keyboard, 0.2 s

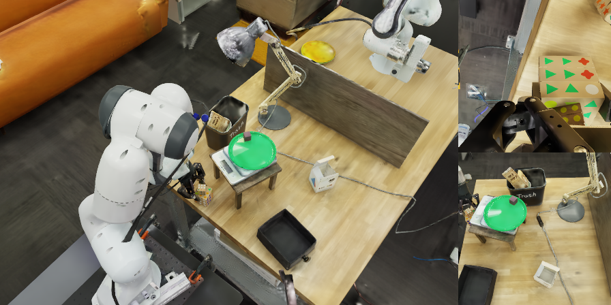R -111 1245 736, 42 89 -19, 42 -1 91, 56. Camera 1295, 0 80 60, 100 0 0

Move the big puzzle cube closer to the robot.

> x40
